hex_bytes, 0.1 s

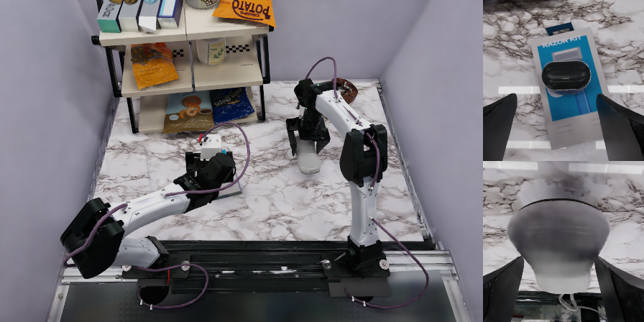R 236 888 568, 0 100 -1, 100 0 9, 81. L -91 845 473, -5 50 87, 100 3 4, 87. Camera 959, 1 86 50, 100 -1 0

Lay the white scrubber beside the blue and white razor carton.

7E47638048007FD8349DA8177DA7DF7E27E881628D
